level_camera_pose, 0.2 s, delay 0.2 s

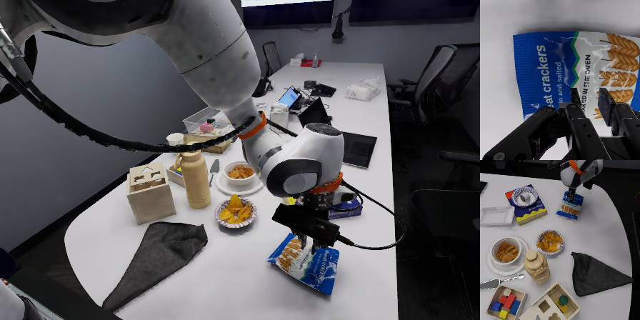R 155 536 421, 0 100 -2, -80 1 60, 25. Camera 620, -3 52 86, 100 6 0
R539634355500600498420501560025

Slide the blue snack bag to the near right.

R539636355500600500421500561026
